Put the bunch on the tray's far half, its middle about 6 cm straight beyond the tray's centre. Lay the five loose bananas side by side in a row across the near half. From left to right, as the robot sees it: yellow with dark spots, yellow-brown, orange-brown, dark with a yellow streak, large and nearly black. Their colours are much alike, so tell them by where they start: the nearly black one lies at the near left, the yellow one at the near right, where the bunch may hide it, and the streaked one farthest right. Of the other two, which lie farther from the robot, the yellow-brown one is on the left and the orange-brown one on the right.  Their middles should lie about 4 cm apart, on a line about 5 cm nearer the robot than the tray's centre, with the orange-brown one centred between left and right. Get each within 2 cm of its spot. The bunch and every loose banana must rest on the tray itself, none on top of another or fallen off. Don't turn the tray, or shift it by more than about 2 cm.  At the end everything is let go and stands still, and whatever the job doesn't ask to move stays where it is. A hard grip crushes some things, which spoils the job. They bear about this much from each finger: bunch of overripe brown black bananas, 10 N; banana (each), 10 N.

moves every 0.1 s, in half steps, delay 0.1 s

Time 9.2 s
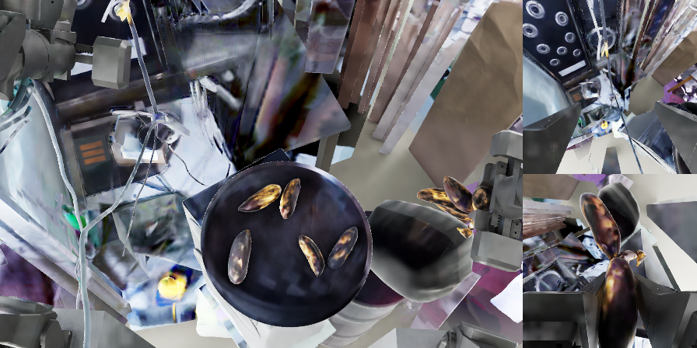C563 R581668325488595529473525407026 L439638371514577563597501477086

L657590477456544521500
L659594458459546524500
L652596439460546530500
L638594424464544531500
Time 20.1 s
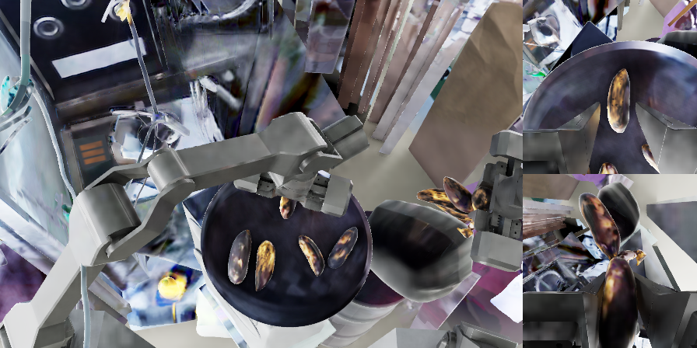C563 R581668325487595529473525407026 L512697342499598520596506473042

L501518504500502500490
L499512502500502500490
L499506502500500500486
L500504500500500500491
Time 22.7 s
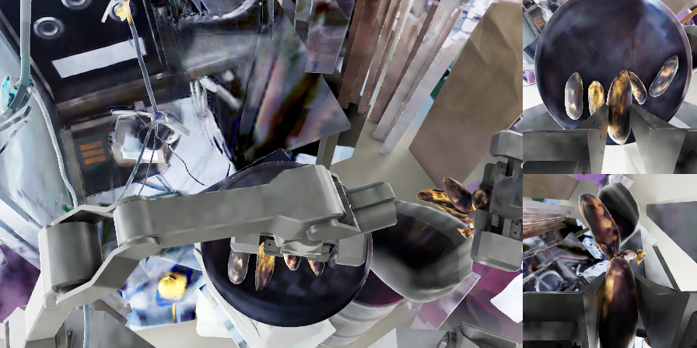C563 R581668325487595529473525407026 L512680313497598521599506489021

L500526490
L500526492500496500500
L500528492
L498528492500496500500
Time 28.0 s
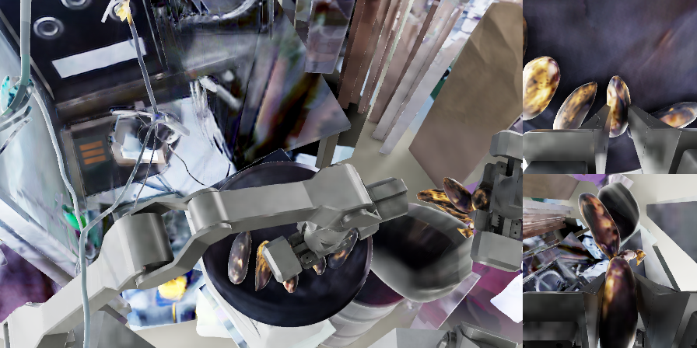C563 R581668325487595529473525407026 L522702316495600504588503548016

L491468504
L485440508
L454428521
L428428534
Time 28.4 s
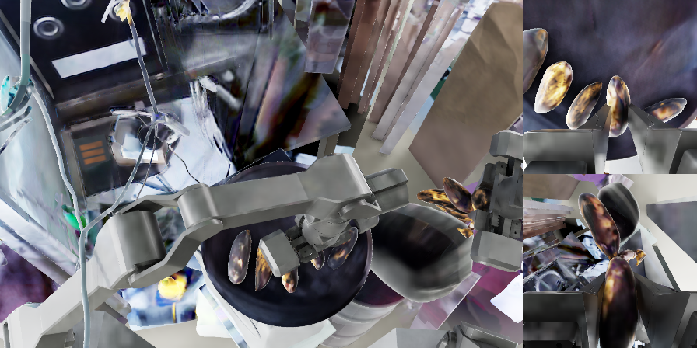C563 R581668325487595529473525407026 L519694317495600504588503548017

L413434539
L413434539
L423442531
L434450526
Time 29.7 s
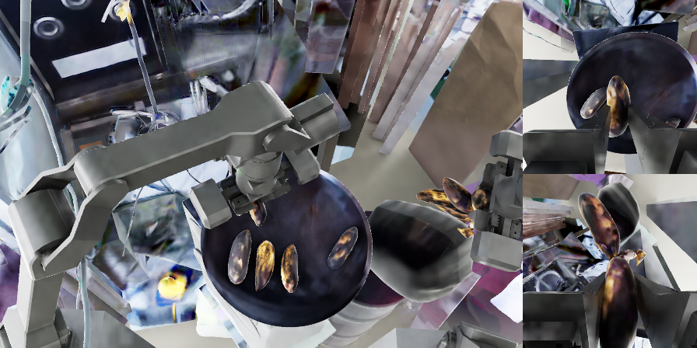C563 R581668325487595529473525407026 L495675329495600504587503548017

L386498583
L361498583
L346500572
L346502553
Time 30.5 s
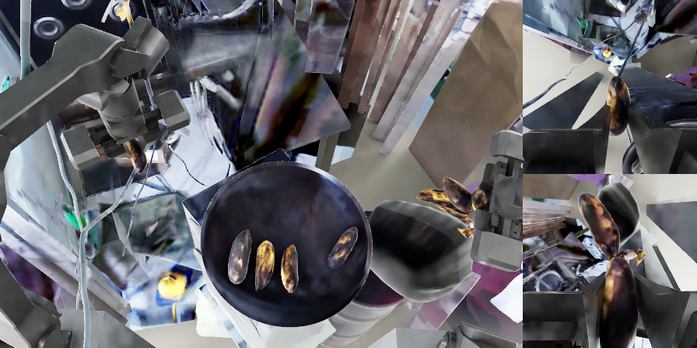C563 R581668325487595529473525407026 L446675351495600503588503548017

L494500499
L500500500
hold
hold
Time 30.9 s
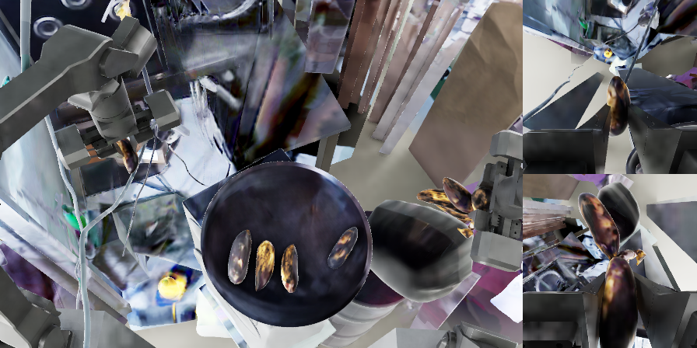C563 R581668325487595529473525407026 L444675351495600504588503548017

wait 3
R497500503
R487500513
R474502527496500499500
R456504539
R439504545496500499500
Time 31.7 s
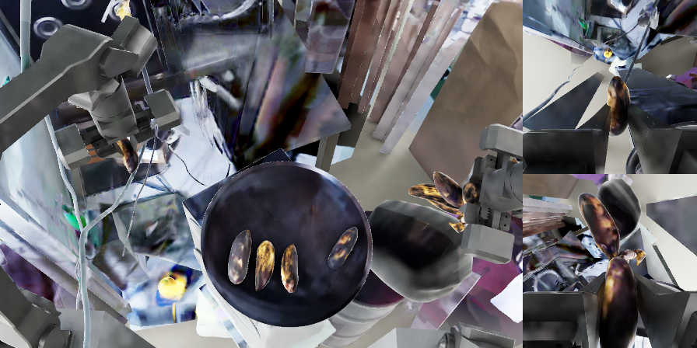C563 R577669328488595527474523406026 L444675351495600504588503548017

R419506550496500499500
R403508550
R388510545500500498500
R375514536
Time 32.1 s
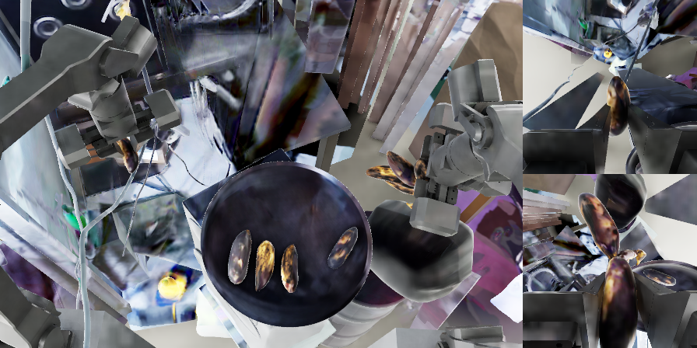C563 R560670338488596525474521406026 L444675351495600504588503548017

R364516524
R363516510502502500500
R368516497504502499500
R380514488506502501500
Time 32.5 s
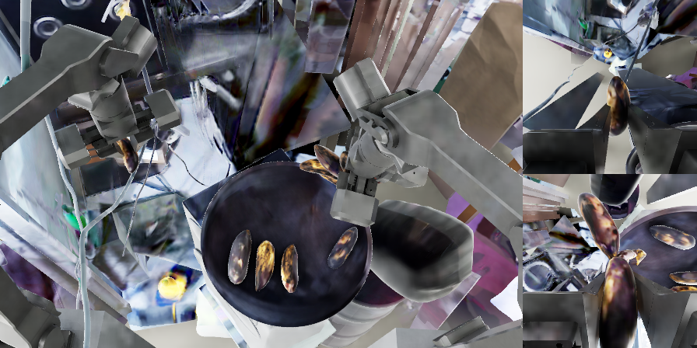C563 R532674342490596525475522406026 L444675351495600504588503548017

R399512483
R424510483503500503500
R456508488
R483502496
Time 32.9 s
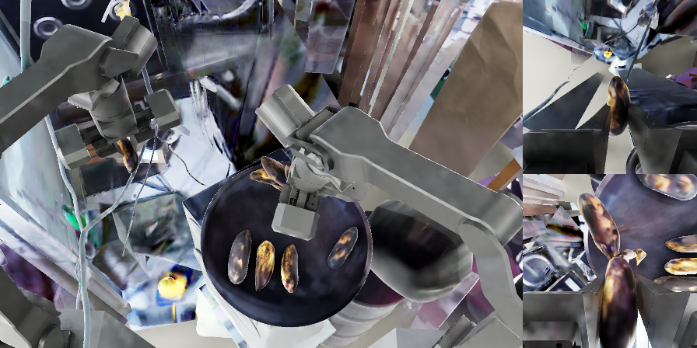C563 R514677338489595528474524407026 L444675351495600504588503548017

R496498499
hold
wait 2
R500510502
R502520501498504500500
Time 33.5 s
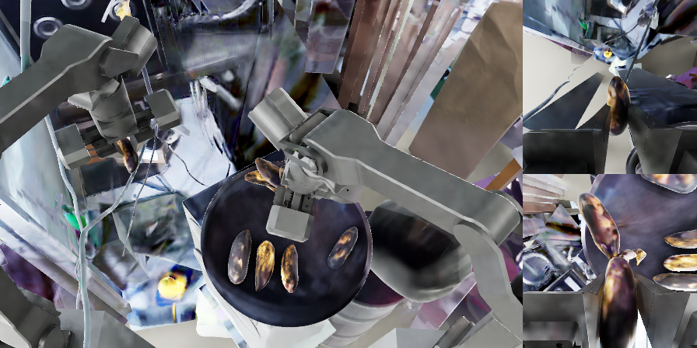C563 R513677338489595528474525407026 L444675351495600504588503548017

R502526501496504501500
R500526502497504503500
R500528500
R500526500
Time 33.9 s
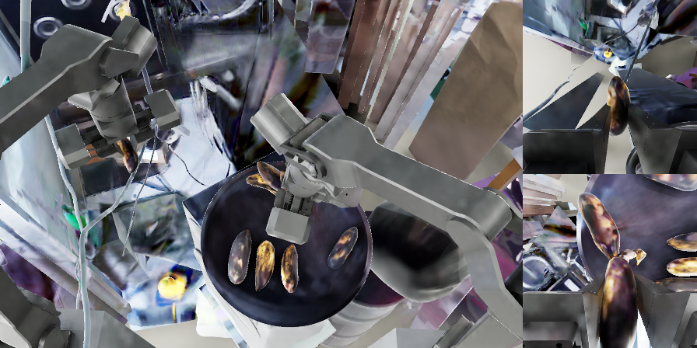C563 R513682338489596527472523407026 L444675351495600504588503548017

R500524500
R500526500
R500526500
R500526500
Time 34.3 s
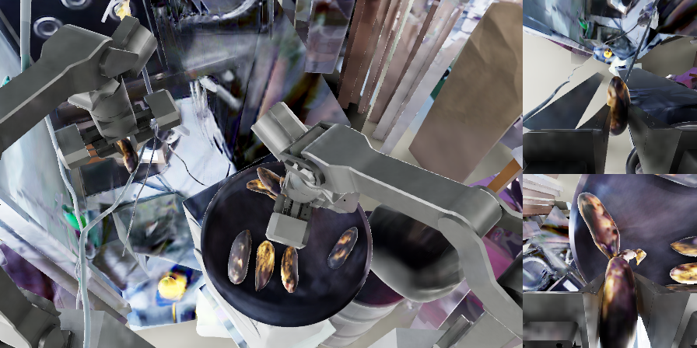C563 R513687338489596527471523407026 L444675351495600504588503548017

R501520498
R502516500
R502508500498500499521
R501504498498500499521
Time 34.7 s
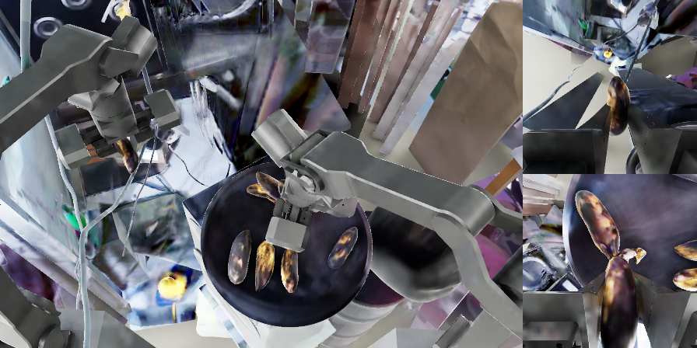C563 R513690338488596527472523407031 L444675351495600504588503548017

R500496500500500500510
R500492500
R502470493
R506452484
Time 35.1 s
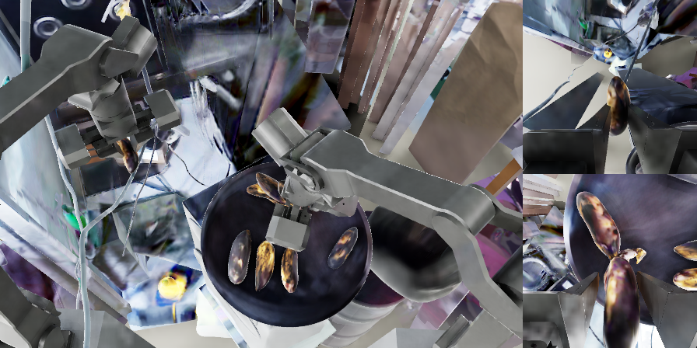C563 R513688338488596527471523407045 L444675351495600504588503548017

R508444482500492498500
R508448484499484496500
R512454483501472496500
R516460482501466494500
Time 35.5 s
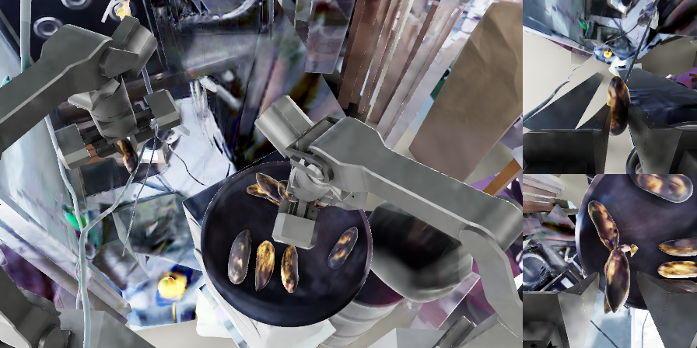C563 R515678335488596526479523405045 L444675351495600504588503548017

R522468478500462492500
R525470477500462492500
R529474477501462494500
R531472476501462494500
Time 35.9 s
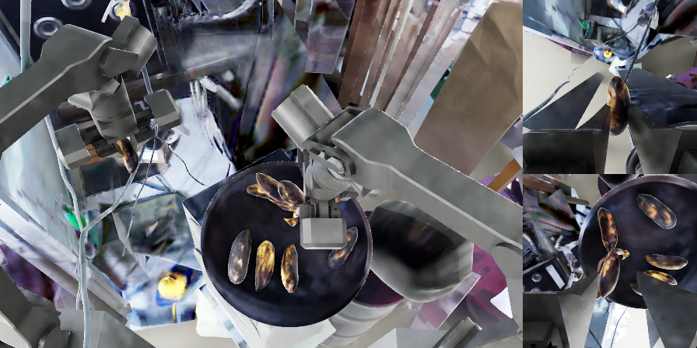C563 R519671331486596523504524403045 L444675351495600504588503548017

R535474475501462494500
R535476473500462492500
R533476474500462492496
R533474476501462494500
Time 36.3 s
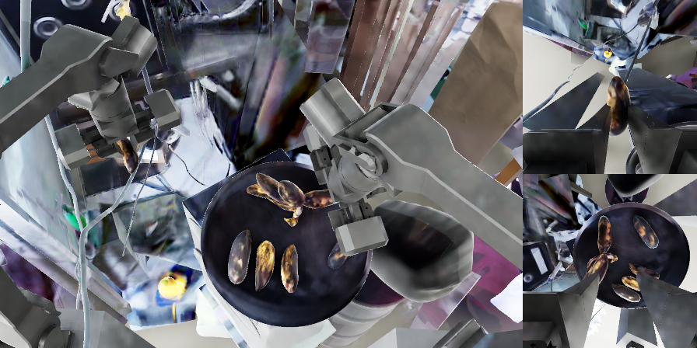C563 R526665326485597519531523408044 L444675351495600504588503548017

R533474476501464494500
R533474476501462494500
R519486485499476496500
R507496494500492498500
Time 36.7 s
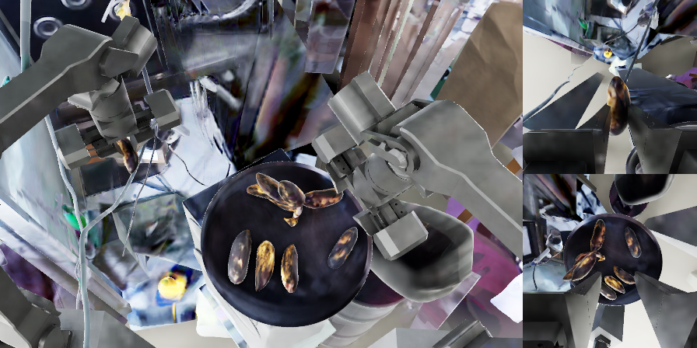C563 R532660322484598515554521418039 L444675351495600504588503548017

hold
hold
hold
hold
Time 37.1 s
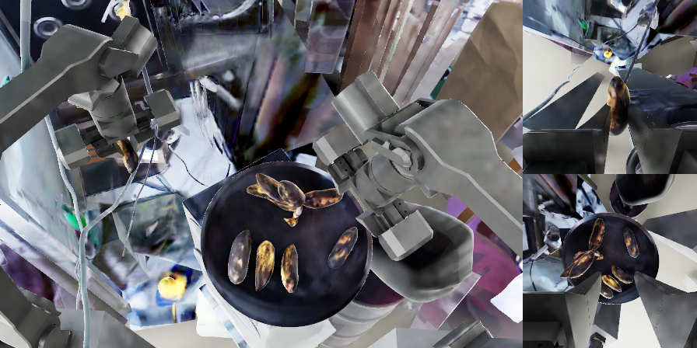C563 R532659322484598515555521419039 L444675351495600504588503548017

R502512500500496500500
R503522497500494498500
R503528497500492498500
R503528497500490498500
R503528497500490498500
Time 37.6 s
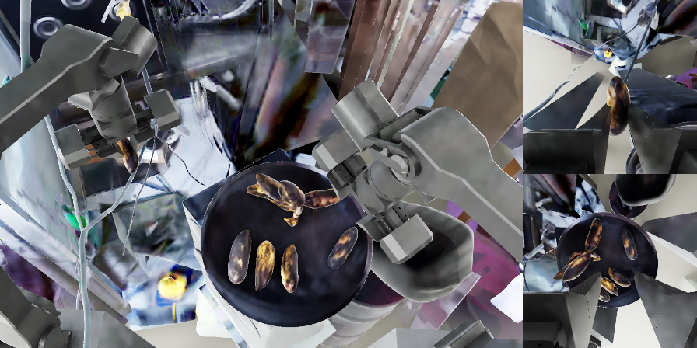C563 R533663321484598514557520421039 L444675351495600504588503548017

R505526497500492500500
R503526497500492500500
R503526497501492498500
R503526497501492498500
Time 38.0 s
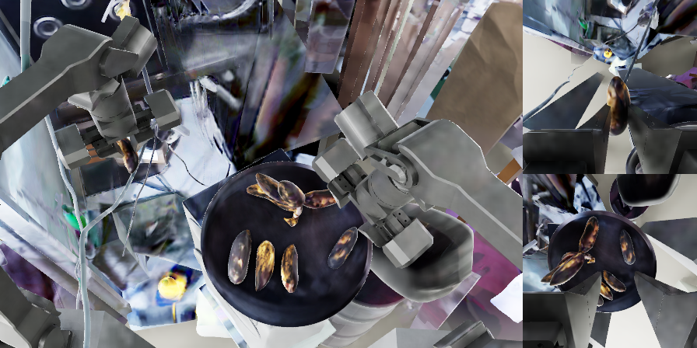C563 R534669320484598513563520425039 L444675351495600504588503548017

R505528497500490498500
R505528497500490498500
R503526497501492498500
R503528497500492498500
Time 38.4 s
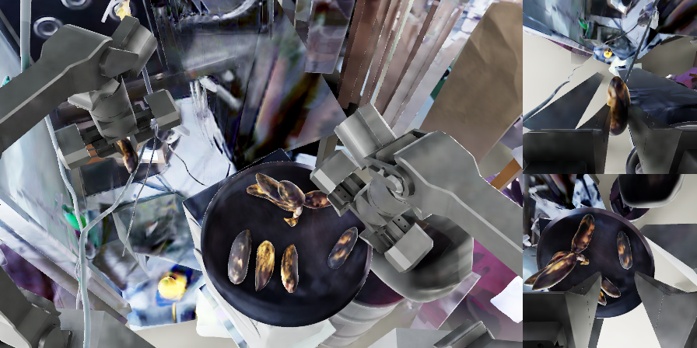C563 R535674320485598512568519429039 L444675351495600504588503548017

R503526497500492498500
R505526497500490500500
R503528495500490500500
R503528497500492498500
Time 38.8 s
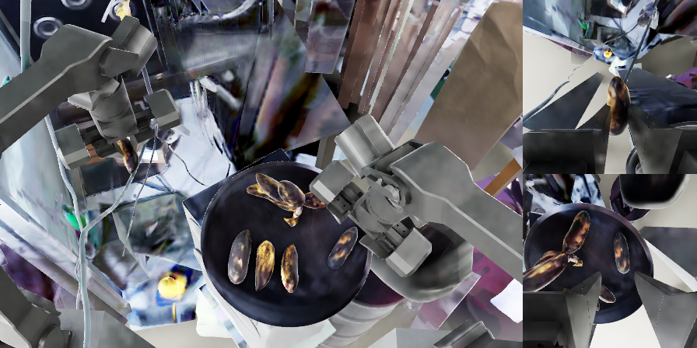C563 R536680319485598511572519433039 L444675351495600504588503548017

R503526497500492498500
R505528497501492498500
R503528495502492500500
R501526498500494500500
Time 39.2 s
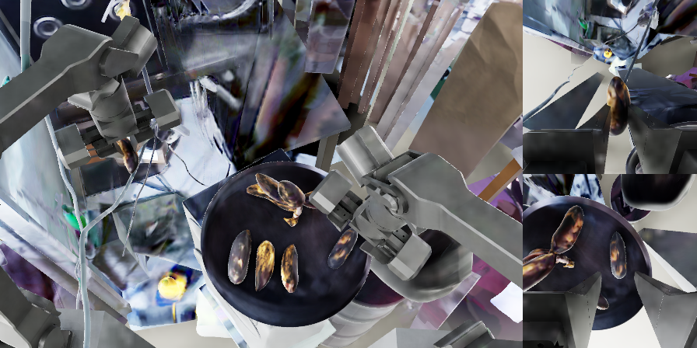C563 R537685318485598510576518438039 L444675351495600504588503548017

R503526497500494498500
R503528497500490498500
R502528500500488498500
R498528500500490498500
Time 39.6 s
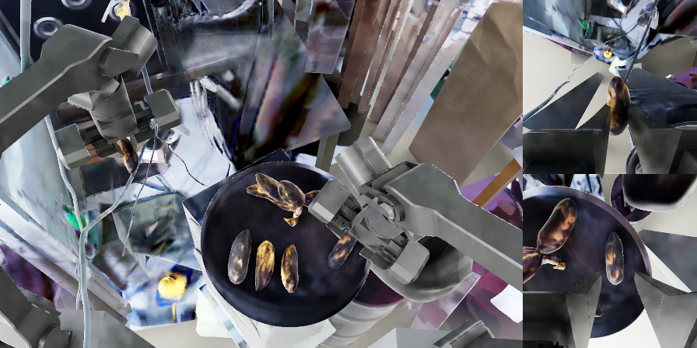C563 R537691318485598510579518442039 L444675351495600504588503548017

R496528501500494498500
R495528503
R497528503
R497526503
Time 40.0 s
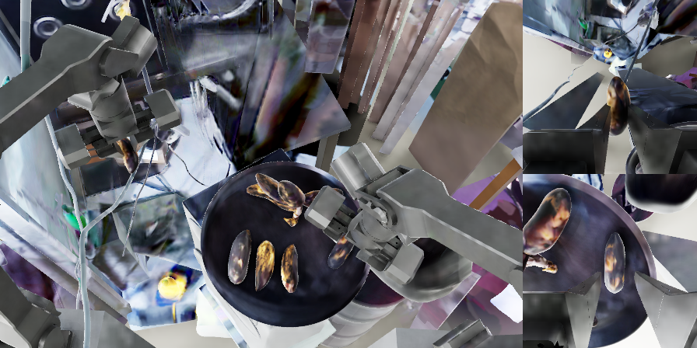C563 R537696318485599509582517445039 L444675351495600504588503548017

R497526503
R497520503500500500491
R498512500500500500491
R500506500500500500485
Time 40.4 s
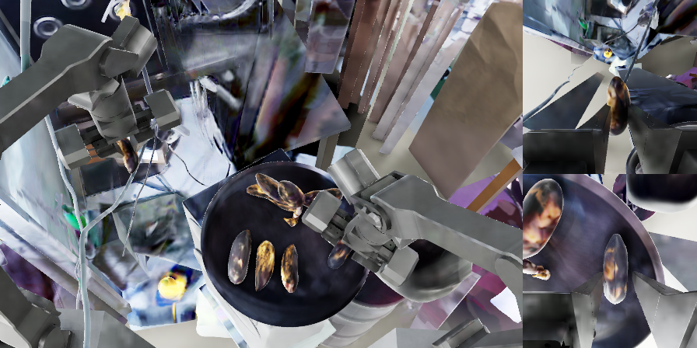C563 R536700318485598509582517445031 L444675351495600504588503548017

R500504500500500500492
R500500500500500500495
R500496500
R500480498500494498500
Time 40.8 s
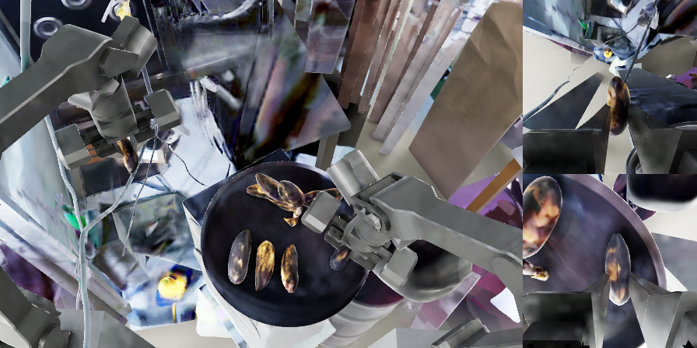C563 R536701318485598509582517445019 L444675351495600504588503548017

R498464499500488498500
R488460493502476500500
R480460484502468500500
R470464478504464499500
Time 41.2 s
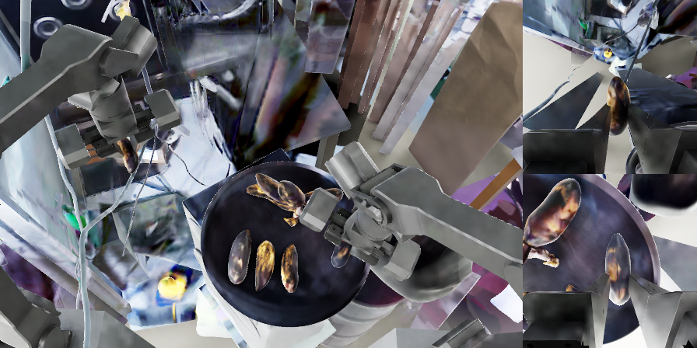C563 R534694318485599508588517455019 L444675351495600504588503548017

R463466474502466500500
R462470472501466498500
R462470472501466498500
R465472473502466500500
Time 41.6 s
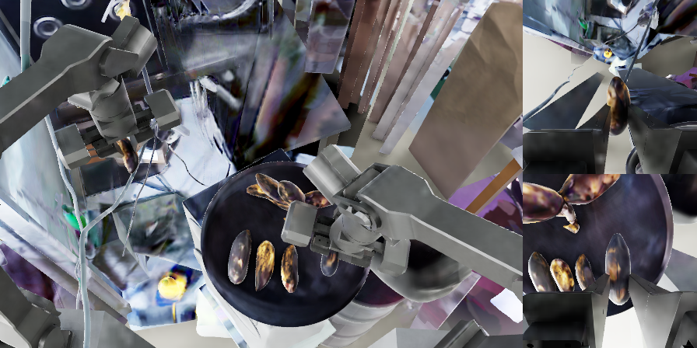C563 R527688312484599505596516478019 L444675351495600504588503548017

R463470474502466500500
R480482484502480500500
R495494495500494500500
hold
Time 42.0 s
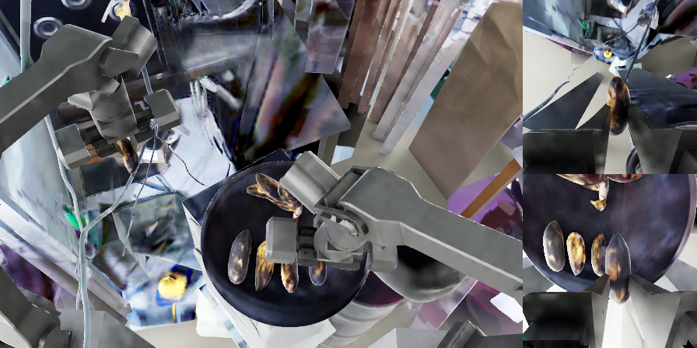C563 R522684308484599503599516496019 L444675351495600504588503548017

hold
hold
hold
R498512499
R496522499500502500500
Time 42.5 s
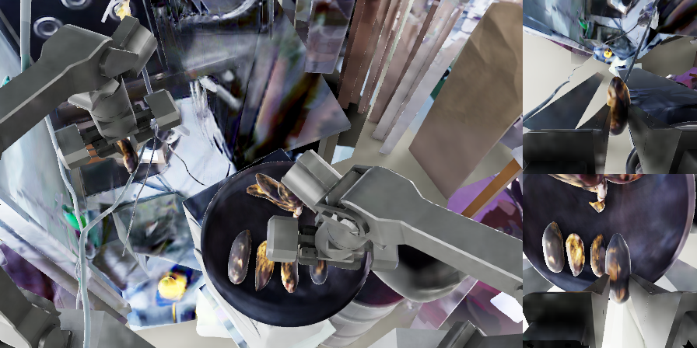C563 R522684309484599503599516495019 L444675351495600504588503548017

R498528499
R498526500500506500500
R499526502500506500500
R498526500500508500500
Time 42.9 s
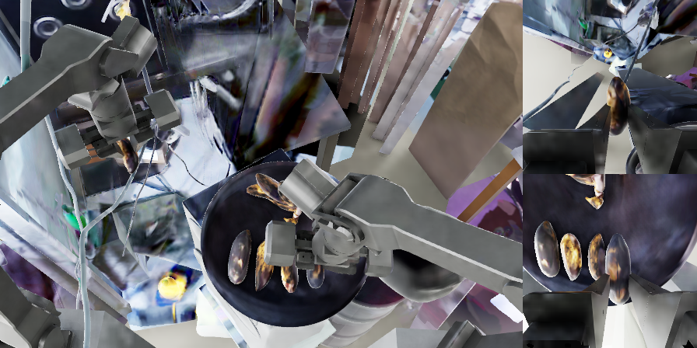C563 R521689308483599503598517493019 L444675351495600504588503548017

R500526500
R500526500
R500528502
R500526502
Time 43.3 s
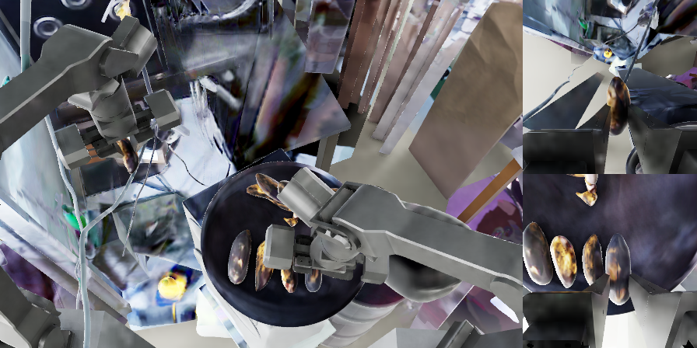C563 R521694308483599504598517490019 L444675351495600504588503548017

R500526500
R500526500
R500522500
R502516500
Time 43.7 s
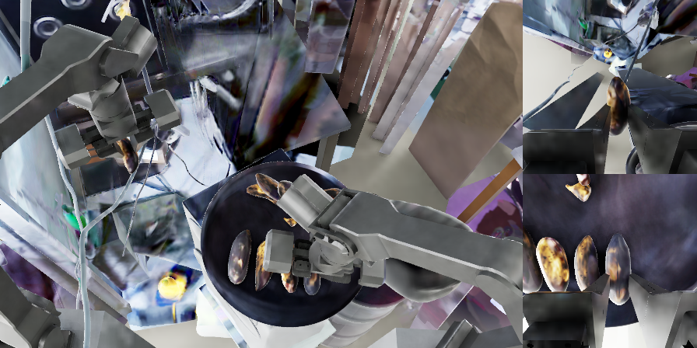C563 R521699308483599504598517490019 L444675351495600504588503548017

R500506500500502500513
R502500501500502498513
R500494500500500500506
R500492500
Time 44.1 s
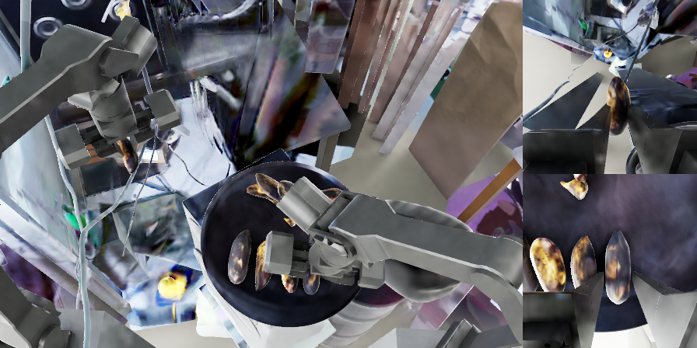C563 R521700308484599504598517490033 L444675351495600504588503548017

R502468500500500498500
R504446499499500496500
R472432505498502492506
R439430511499504488506
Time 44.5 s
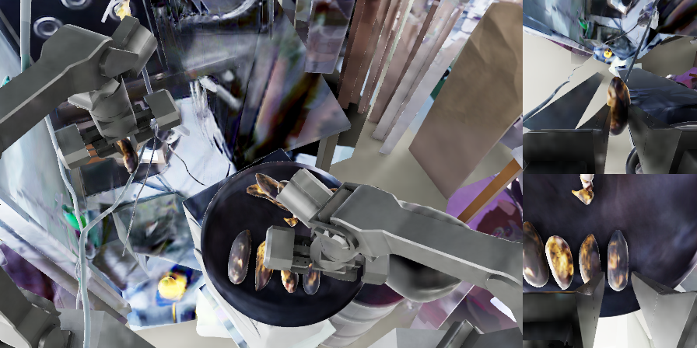C563 R521693308486599503598515490033 L444675351495600504588503548017

R415432516499504488509
R413440517499504486505
R421450515499504488507
R433456512500502490500
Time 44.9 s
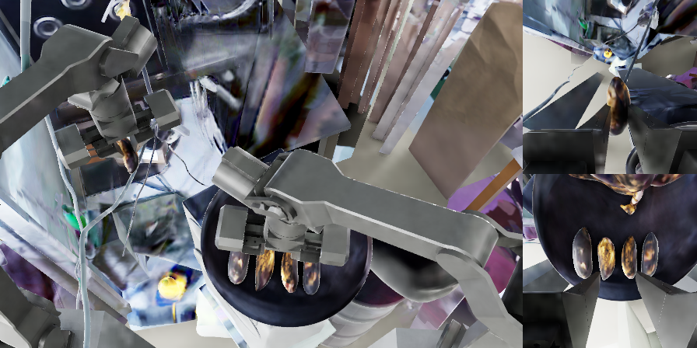C563 R505680311494600502599506488042 L444675351495600504588503548017

R465476506
R488492503
hold
hold
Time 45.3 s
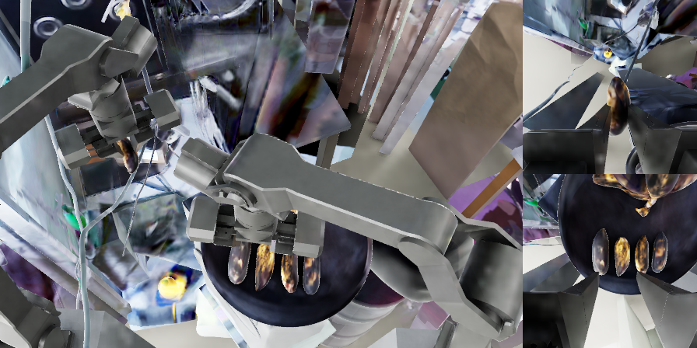C563 R498676312498600502599502487045 L444675351495600504588503548017

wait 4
R494508501
R490518502
R486522503
R486522501500502502500
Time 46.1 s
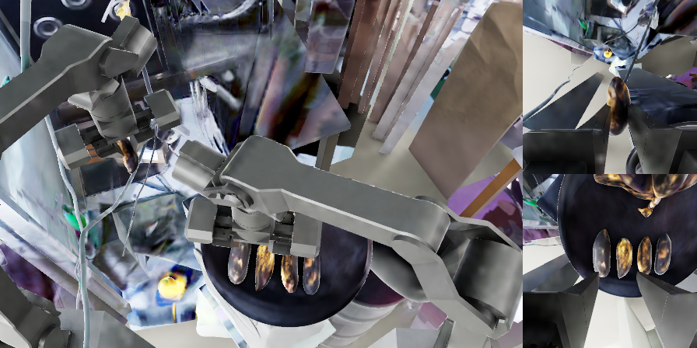C563 R497679313498600502599502487045 L444675351495600504588503548017

R484520504
R484520504
R484520504
R484520504
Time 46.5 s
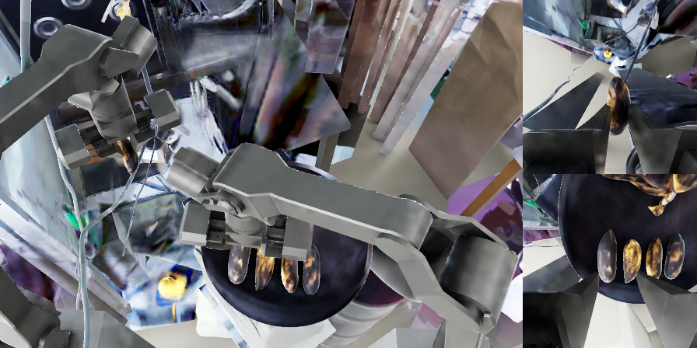C563 R494683313498600502599503486045 L444675351495600504588503548017

R486520503
R488522503
R490524502500502502500
R492524502
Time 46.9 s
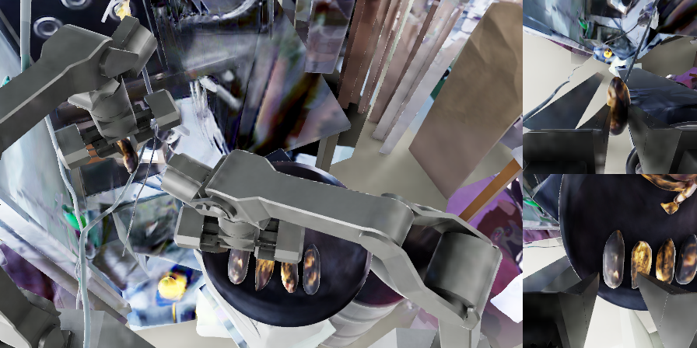C563 R492688314498600502599503486045 L444675351495600504588503548017

R494524501
R496524501
R499524502
R498524500
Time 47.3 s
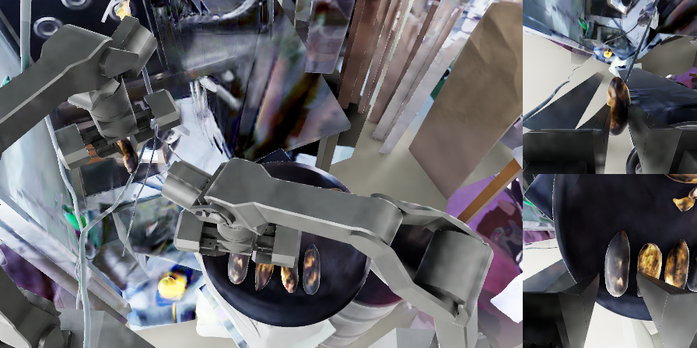C563 R491693314497600503599503485045 L444675351495600504588503548017

R500526500
R499526502
R499518502500502502491
R498510500500502500491
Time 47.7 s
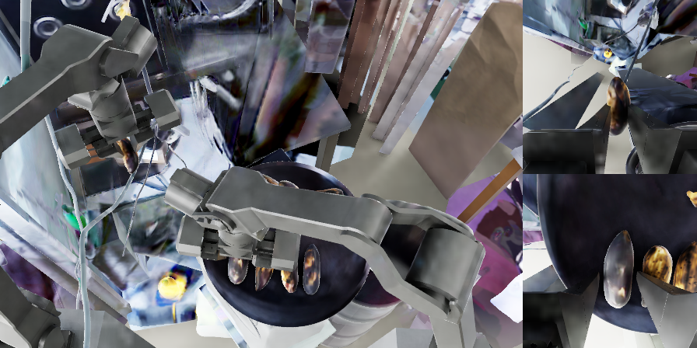C563 R491697314497600503599503485045 L444675351495600504588503548017

R498504500500500500486
R500502500500500500492
R500498500498500500495
R500494502
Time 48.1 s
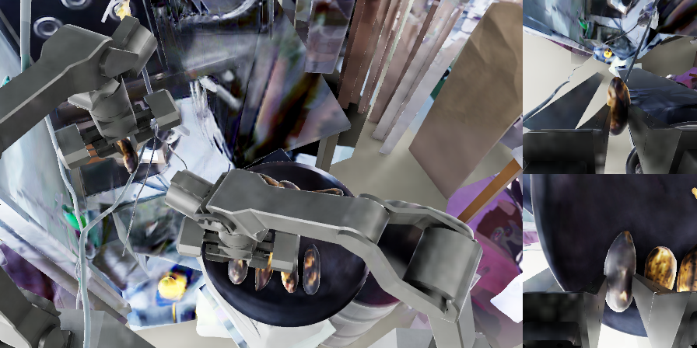C563 R491699314497600503599503484025 L444675351495600504588503548017

R508466500
R516442498500498500500
R548430495502496501500
R580434491500496500500
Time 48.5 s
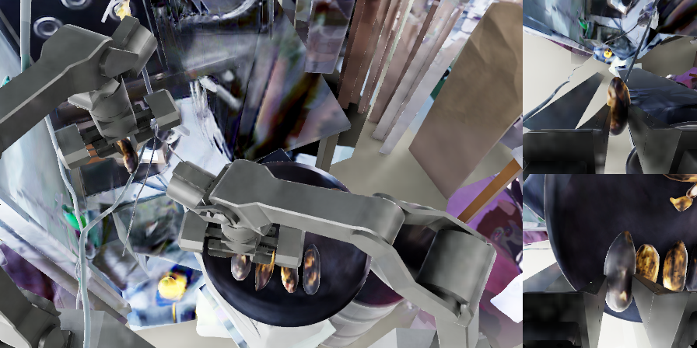C563 R494692314497600503599503485025 L444675351495600504588503548017

R594436490500496500500
R594436490500494500500
R584446490
R568454492
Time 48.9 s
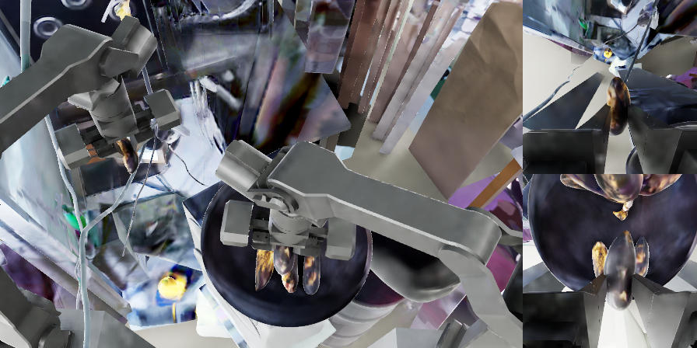C563 R511679312497600503599503488025 L444675351495600504588503548017

R538474495
R512490499
hold
hold
